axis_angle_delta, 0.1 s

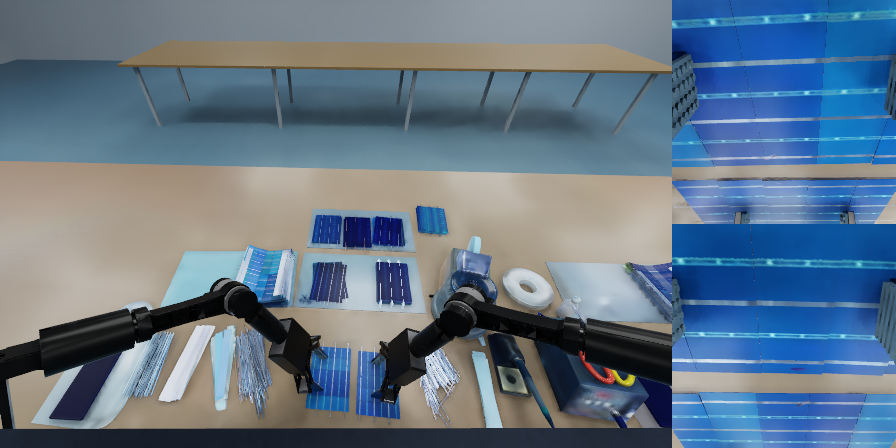R 400 -108 10, 4 35 -94, -100 10 0, 75. L 415 38 11, -5 -43 -90, 99 -13 1, 74. Base. Camera 107 -2 839, 74 0 -68, 0 -100 0

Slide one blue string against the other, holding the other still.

right position: 0.0 0.0 0.0; gripper: 7.6
left position: -0.1 -0.4 0.0; rotation: -0.03 -0.42 -0.91 0.1; gripper: 7.6
base: 0.0 0.0 0.0
